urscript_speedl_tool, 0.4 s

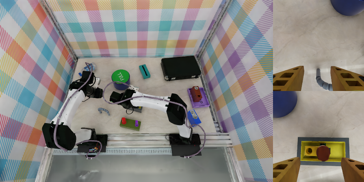R -37 832 407, 12 84 52, 96 3 -27, 57. L -274 798 441, 5 93 37, 99 -1 -12, 37. Camera 967, -1 87 50, 100 1 0

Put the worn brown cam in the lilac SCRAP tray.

speedl(in_tool([0.002, -0.001, 0.000, 0.01, 0.01, 0.01]), a=5) # right
rq_move(97) # right
speedl(in_tool([0.000, 0.000, 0.000, 0.00, 0.00, 0.00]), a=5) # left
rq_move(152) # left
